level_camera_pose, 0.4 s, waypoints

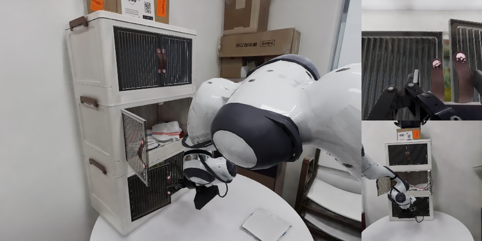R -38 508 775, -59 56 58, -69 2 -73, 72. Camera 650, 0 26 97, 100 1 0
R490627444441556558431502427072

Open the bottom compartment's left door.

R483624432428556540451500413072
